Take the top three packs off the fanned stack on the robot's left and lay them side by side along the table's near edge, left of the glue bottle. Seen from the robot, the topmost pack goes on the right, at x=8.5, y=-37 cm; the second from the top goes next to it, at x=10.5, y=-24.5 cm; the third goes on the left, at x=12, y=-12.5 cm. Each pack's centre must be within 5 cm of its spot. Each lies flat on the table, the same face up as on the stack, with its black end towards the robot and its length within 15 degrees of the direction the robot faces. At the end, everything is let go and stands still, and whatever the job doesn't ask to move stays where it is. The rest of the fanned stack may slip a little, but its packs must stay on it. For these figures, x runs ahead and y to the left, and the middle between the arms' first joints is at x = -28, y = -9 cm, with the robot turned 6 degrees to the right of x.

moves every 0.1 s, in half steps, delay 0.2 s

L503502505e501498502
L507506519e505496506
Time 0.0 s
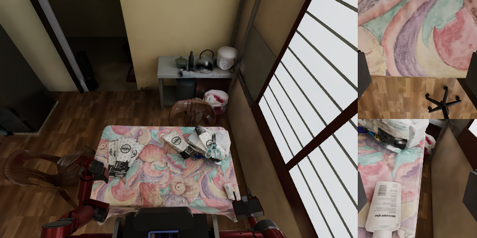C550 R597784336500536593595472511078e597752203 L376783351500600500600500504078e376762306

L512510534499502498500e510490513
L517516550e514486520
L520522561499502498500e517482523
L523528569499504498500e521478526
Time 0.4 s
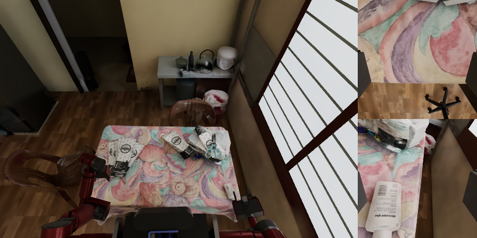C550 R597784336500536593595472511078e597752203 L378785358501600500600499503078e377760309

L524530570500506500500e522474527
L524534570500506500500e524472528
L523536564500508500500e524470528
L524536560501510502500e524468528
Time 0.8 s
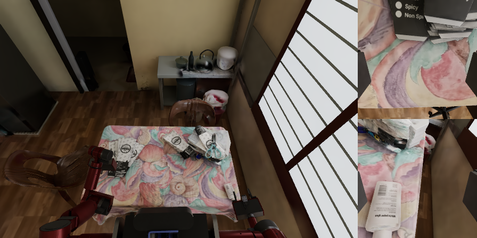C550 R597784336500536593595472511078e597752203 L384794375502600500600498498078e382754315

L522534552499510503500e523468527
L520534543499510503500e523468525
L517530536500510504500e520472519
L515524526500510504500e517476517
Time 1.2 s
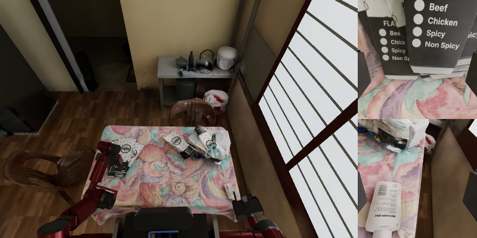C550 R597784336500536593595472511078e597752203 L388801385500600501600500492078e386748320

L510516517499508503500e512482512
L507510510e507488506
L504502505e503496501
hold
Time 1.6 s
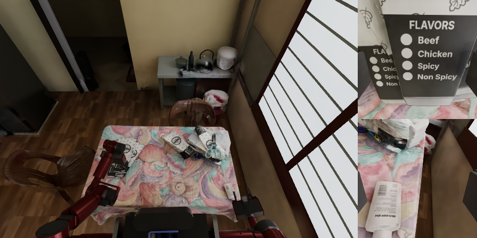C550 R597784336500536593595472511078e597752203 L390805390498600500599502486078e389744322

hold
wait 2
L502502495500500500494
L503502492500500500494
L505504491
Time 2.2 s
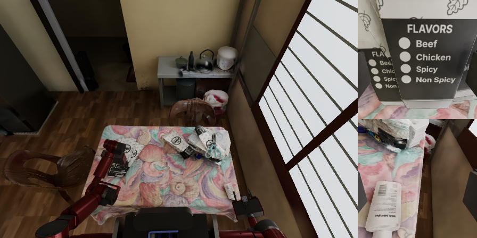C550 R597784336500536593595472511078e597752203 L390805389498600500599502486075e389744322

L504504494497500499500
L504504494
L503500496
L503502496
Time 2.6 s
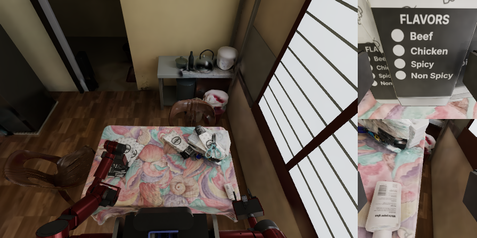C550 R597784336500536593595472511078e597752203 L391805388498600499599502486073e390745322

L502502495498500501500
L502502495
L503502496
L503502496
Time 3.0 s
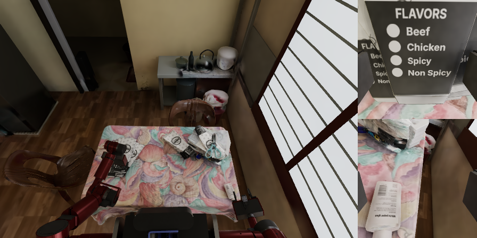C550 R597784336500536593595472511078e597752203 L391806387498600498599502486073e390746321

L502502495498498501500
hold
L500502500
L500504500
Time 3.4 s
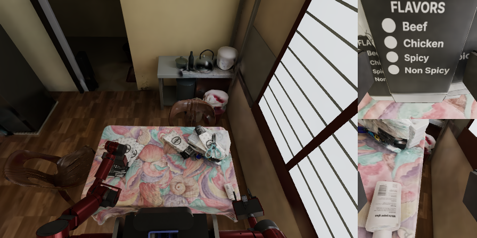C550 R597784336500536593595472511078e597752203 L392806386497600498599502487073e390746321

L500504500
hold
L500504500
L500504500
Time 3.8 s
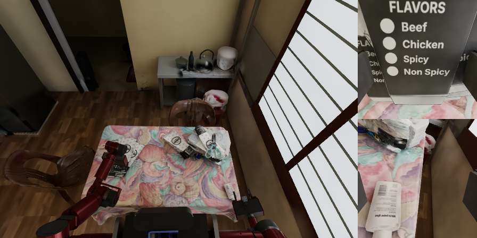C550 R597784336500536593595472511078e597752203 L392807386497600498599502487073e390746321

hold
hold
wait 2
L500500500500500500487
L500500500500500500487
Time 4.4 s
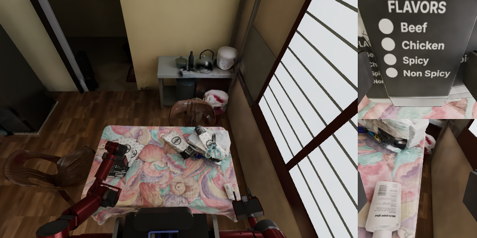C550 R597784336500536593595472511078e597752203 L392807386497600498599502487073e390746321

L500500500500500500495
hold
hold
hold
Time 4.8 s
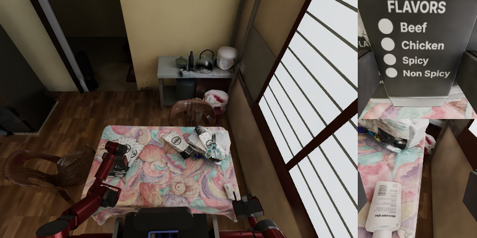C550 R597784336500536593595472511078e597752203 L392807386497600498599502487063e391746321

L500492500500500500507
L500482500
L527458496
L556436492
L570430494
L574430492
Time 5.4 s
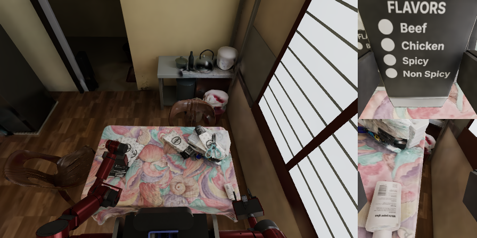C550 R597784336500536593595472511078e597752203 L397799385497600497599503488063e394744322

L579430490
L585428489
L549460497
L514488502
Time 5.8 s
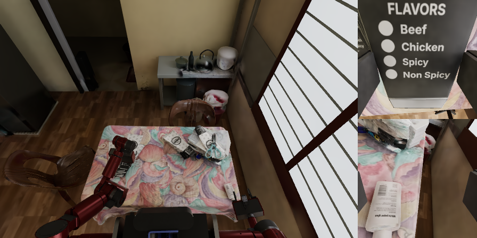C550 R597784336500536593595472511078e597752203 L414783382497600497599502487064e403740323

hold
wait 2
L504502498e502502499
L514512496501498502500e503508496
L528522489503496505500e507516490
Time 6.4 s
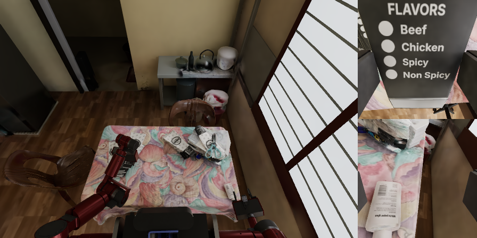C550 R597784336500536593595472511078e597752203 L416783382497600498599503488064e406739323

L543534482501494506500e511522486
L557544476503494505500e514526482
L568550466503494507500e515534475
L580556454503494507500e520536471
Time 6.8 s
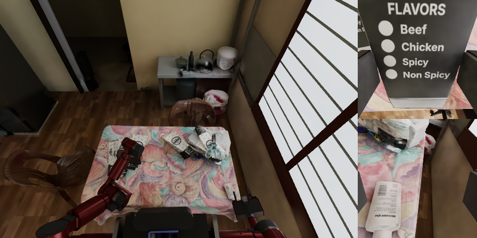C550 R597784336500536593595472511078e597752203 L426791378493600500599507493064e408744319

L590558442504494505500e522538467
L599560429504494500500e522540463
L603560419504494498500e523538460
L603556410503494496500e525534459
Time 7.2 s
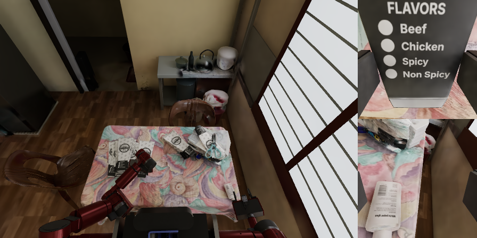C550 R597784336500536593595472511078e597752203 L443801368490599503600510499064e412750314

L602550402499496494500e525530459
L595542400498496492500e523526460
L587532402498498492500e522524461
L574526408498498492500e520520467
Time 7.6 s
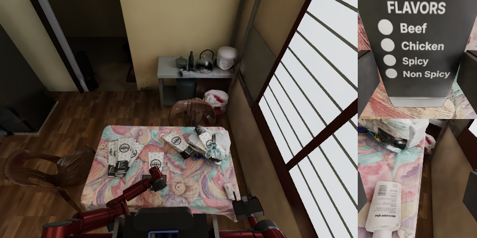C550 R597784336500536593595472511078e597752203 L465812348494600504600506504064e417757306

L560518421499498494500e515514471
L543512440497498495500e512510479
L524506467e507504488
L509502487e505502496
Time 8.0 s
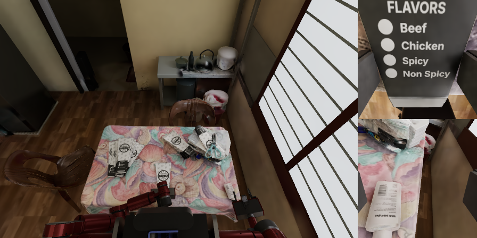C550 R597784336500536593595472511078e597752203 L478816331499600502600500507064e420760300

L503500496
hold
hold
hold
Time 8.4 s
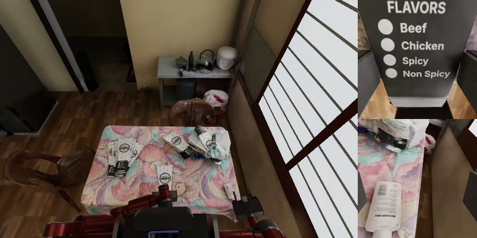C550 R597784336500536593595472511078e597752203 L479816330500600502600500506064e421761299

L500492500500500500514
L500482500500500500509
L474458506
L448438511e491514486
L434434515e491516485
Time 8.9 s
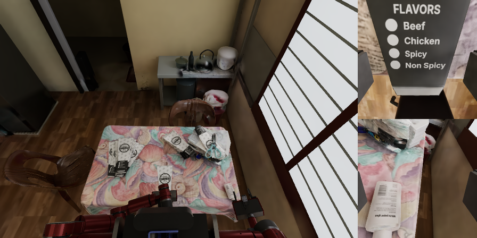C550 R597784336500536593595472511078e597752203 L477811330500600502600500506073e420761299

L434432509
L427432514
L422430517
L457462511
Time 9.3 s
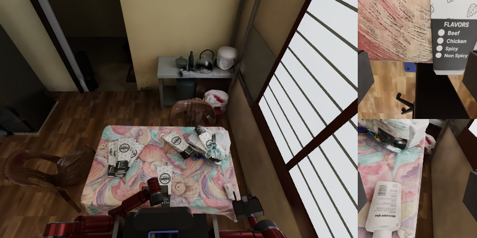C550 R597784336500536593595472511078e597752203 L461796332500600502600500506073e417763298

L494492505
hold
hold
L495502509e497498504
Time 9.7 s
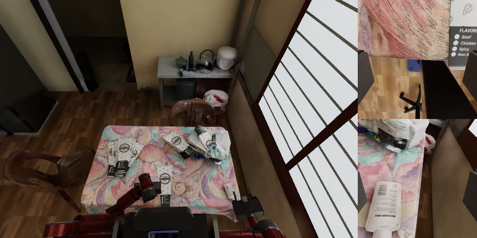C550 R597784336500536593595472511078e597752203 L456791334500600502600500507073e414762301

L485508529499498503500e493496510
L466516555501498506500e487490519
L449520579502496508500e478486528
L429524597500494509500e474480534
L412524610500496509500e469474539
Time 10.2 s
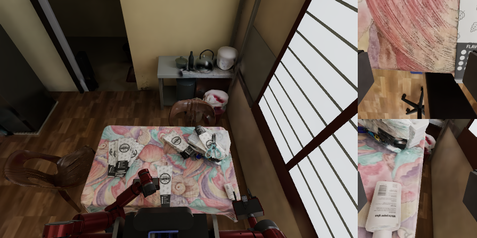C550 R597784336500536593595472511078e597752203 L448795348496600502600504508073e411760305

L398524612499496507500e467470542
L385522609498496505500e467466542
L382518597497496504500e468464539
L382514584496498500500e469460539
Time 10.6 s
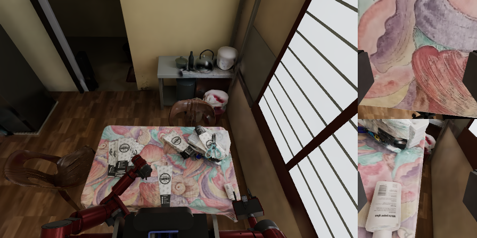C550 R597784336500536593595472511078e597752203 L429800368492600501599508509073e406754312

L391512569496500497500e471460533
L406510553497500495500e474464530
L421510539497502493500e477466526
L440508528497504493500e483470519
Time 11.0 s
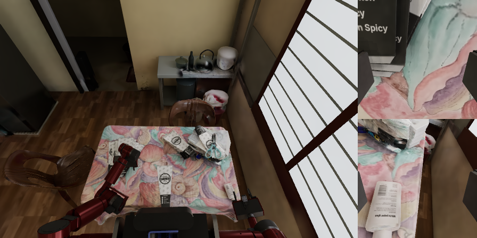C550 R597784336500536593595472511078e597752203 L406804383494600498599506508073e400747319

L457506518499502494500e487478515
L477500508e492490506
L491500504e497494504
hold
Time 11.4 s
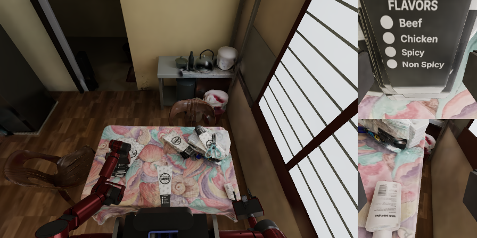C550 R597784336500536593595472511078e597752203 L396805388498600497600502506073e397742322

hold
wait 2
R497504504499500503500e499504503
R484514512498502510500e495516513
R465524525495504518500e489532527
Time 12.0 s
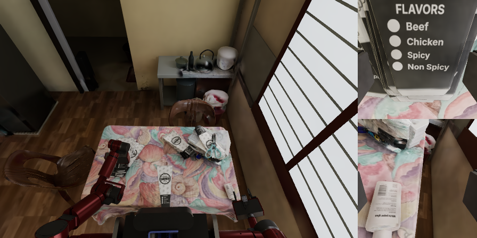C550 R597784336500537593596473511078e596753204 L396805388498600497600502506073e397742323

R444536537491506524500e484546545
R419542549489504529500e480556560
R392546557486500535500e476562575
R367540560484494536500e471562589
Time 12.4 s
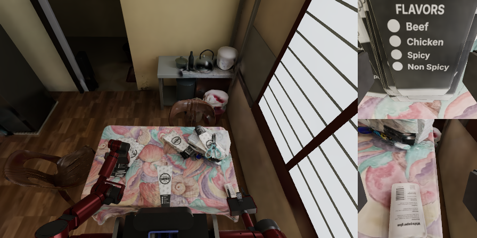C550 R586793343496543590599491509078e593761213 L396805388498600497600502506073e397742323

R340532559480488533500e466558602
R317522553477482531500e464554616
R305508541475474523500e462544626
R306498524475468514500e460532631
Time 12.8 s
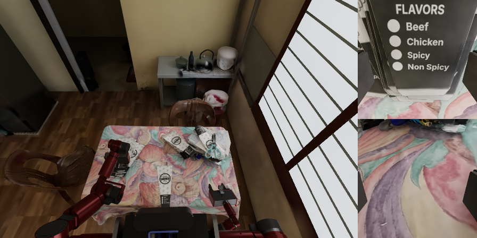C550 R547803355474557578596521517078e586773237 L396805388498600497600502506073e397742323

R319486510478466506500e460518631
R336486495478464495500e459506634
R363484485482464484500e459492630
R393482479485468478500e461482620
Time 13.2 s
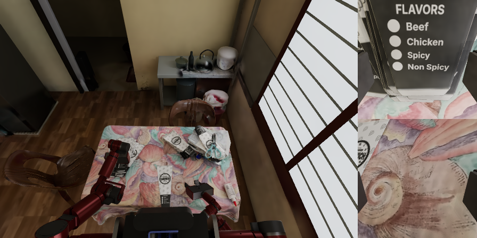C550 R514803354457569558590527534078e579777259 L396805388498600497600502506073e397742323

R424484480490472474500e465474605
R449488482493476470500e468470592
R472488487496482473500e473468574
R488490493499486474500e480472560
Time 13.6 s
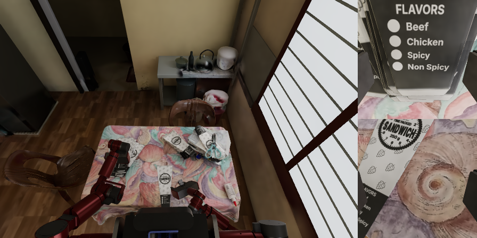C550 R496801348463584540585513552078e571772283 L396805388498600497600502506073e397742323

R495492498500490480500e485476543
R496492502501494488500e491486524
R498496501e497494508
hold
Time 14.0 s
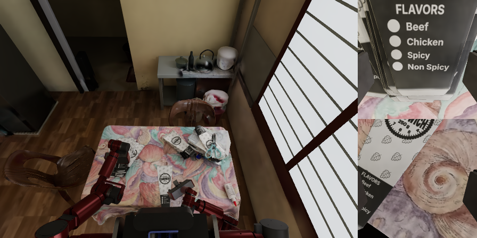C550 R495800347472588537582502557078e568769291 L396805388498600497600502506073e397742323

hold
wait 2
R494504496496500502500e497498504
R475514485489502501500e487490510
R457524469483504497500e473478522
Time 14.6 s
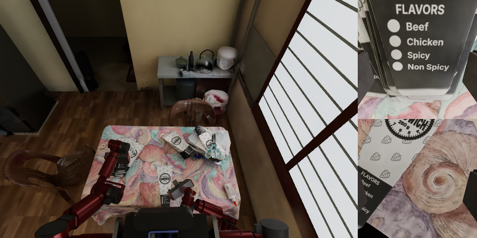C550 R494801346472589535582504557078e566766294 L396805388498600497600502506073e397742323

R445532457478506495500e461468529
R443536454472510493500e454458533
R453536456473518489500e447450534
R465534459473524484500e444444531
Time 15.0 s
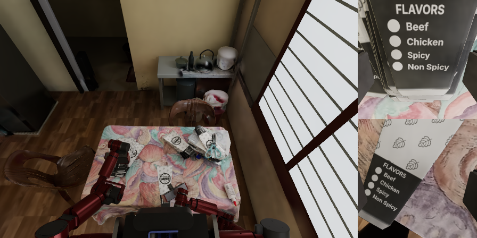C550 R484808338476595521586510551078e560761298 L396805388498600497600502506073e397742323

R478526466476530482500e444442526
R488516479481536483500e448442520
R496508491488536484500e455448512
R498502496491534486500e461456507
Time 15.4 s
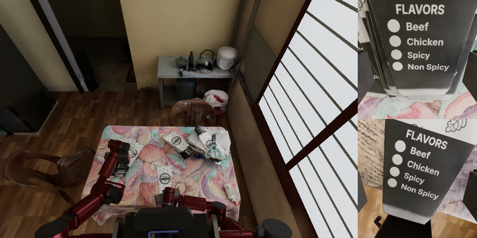C550 R479815329491599505596507527078e549750303 L396805388498600497600502506073e397742323

R501498502496526491500e473466504
R502496504497516495500e486480502
R499498503e494492501
hold
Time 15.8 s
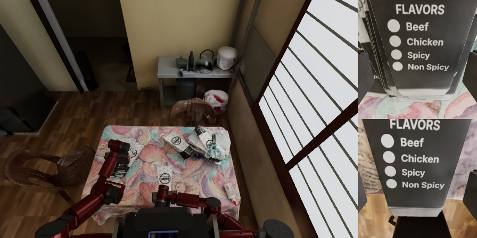C550 R479815329500600501600500507078e543743305 L396805388498600497600502506073e397742323

hold
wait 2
R500502500500500500494
R500504500500500500494
R500504500
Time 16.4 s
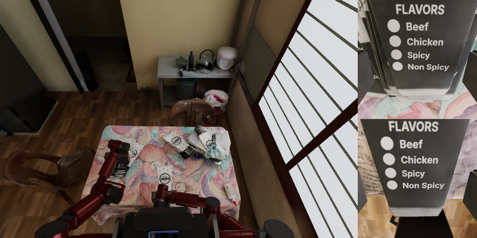C550 R479815329500600501600500506074e542742304 L396805388498600497600502506073e397742323

R500506500
R500506500
R502506499
Re506496508
